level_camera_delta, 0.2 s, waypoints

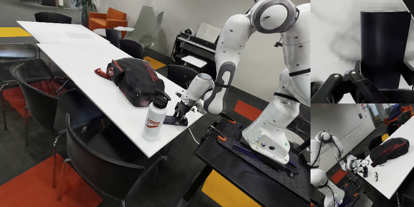R 276 605 725, -12 99 11, 12 12 -99, 60. Camera 624, 14 57 81, 97 -23 0

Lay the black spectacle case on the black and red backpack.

R499488500500500500480
